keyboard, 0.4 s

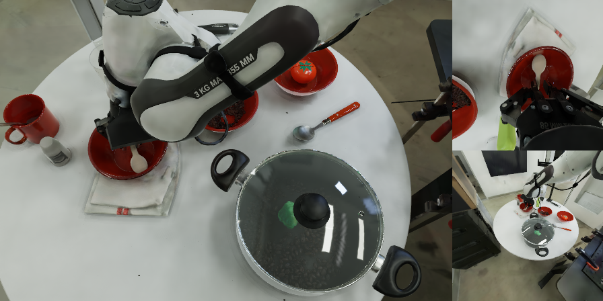R -213 619 339, -27 96 -11, -88 -29 -37, 24. Camera 667, -2 89 46, 100 2 0

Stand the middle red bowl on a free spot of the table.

> d1 f1 w1 x1
